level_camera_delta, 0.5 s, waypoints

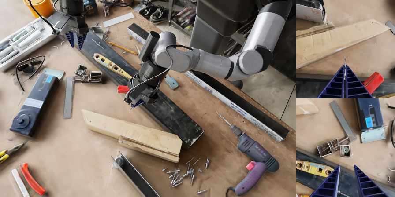R -314 825 672, -12 90 -43, -92 6 38, 34. L -61 848 402, -43 84 -32, -77 -17 61, 5. Camera 959, 0 89 45, 100 1 0

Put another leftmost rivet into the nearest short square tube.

R500500500500500500499 L378500630494559533495
